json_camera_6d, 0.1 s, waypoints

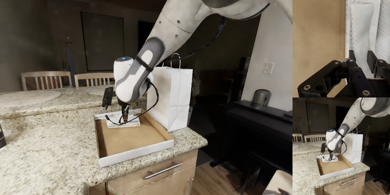R -118 116 747, -7 81 59, -14 -59 79, 26. Camera 392, 2 -96 -29
{"arm": {"position": [-0.118, 0.116, 0.747], "rotation": [-0.988, 0.022, -0.152, -0.136, -0.593, 0.794], "gripper": 0.026}}

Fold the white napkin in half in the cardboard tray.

{"arm": {"position": [-0.114, 0.124, 0.747], "rotation": [-0.987, 0.030, -0.160, -0.145, -0.605, 0.783], "gripper": 0.026}}
